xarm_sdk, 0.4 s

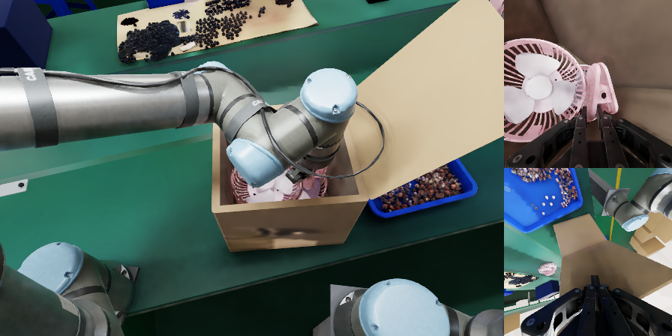R 374 -409 419, -35 75 -56, -91 -13 39, 1. L 293 -156 148, 22 2 -98, 73 -66 15, 21. Camera -80 -115 761, 51 12 -85, 13 -99 -7
right.set_servo_cartesian([373.8, -408.8, 419.3, 145.3, 47.2, -108.6])
right.set_gripper_position(13)
left.set_servo_cartesian([292.8, -156.4, 148.1, 171.1, -9.0, 49.4])
left.set_gripper_position(203)

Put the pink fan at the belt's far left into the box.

right.set_servo_cartesian([373.8, -408.9, 419.3, 145.3, 47.1, -108.6])
right.set_gripper_position(4)
left.set_servo_cartesian([293.2, -156.3, 227.9, 171.2, -9.1, 49.4])
left.set_gripper_position(204)
